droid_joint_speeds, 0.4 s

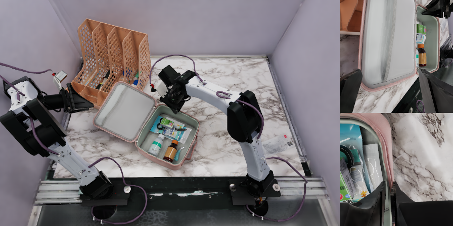R joints 43 127 108 -53 -4 -19, 344 16 78, 16 26 -95, 88 -48 1, 7. L joints 39 112 90 -88 65 54, 310 379 182, 44 -80 -41, -28 -56 78, 79. Camera -114 44 854, 49 -1 -87, -1 -100 0

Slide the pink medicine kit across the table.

[-0.12, 0.10, 0.17, -0.07, -0.03, -0.10, 1.00, 0.00, 0.00, 0.00, 0.00, 0.00, 0.00, 0.11]
